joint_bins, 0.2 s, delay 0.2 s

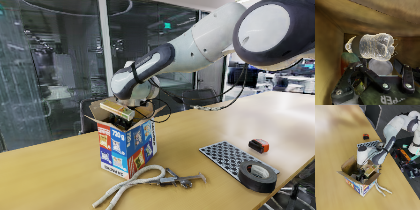R joints 15 46 11 -75 3 131 68, 716 338 141, 9 25 -96, 74 63 23, 72. Camera 55 429 489, 88 -37 -29, -40 -92 -2

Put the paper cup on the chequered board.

128 128 128 128 128 127 128 185
